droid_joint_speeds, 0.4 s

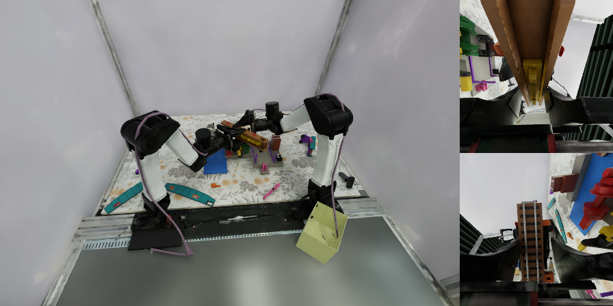R joints 19 105 54 31 -66 75, 310 -13 181, 6 99 -13, -7 -13 -99, 66. L joints -44 97 28 72 9 -97, 272 -38 195, 61 -79 5, 5 10 99, 48. Camera -381 67 707, 73 -6 -69, -8 -100 0

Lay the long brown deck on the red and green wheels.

[0.00, 0.00, -0.01, 0.03, 0.00, 0.02, 0.24, 0.00, 0.00, 0.00, 0.00, 0.00, 0.00, 0.95]
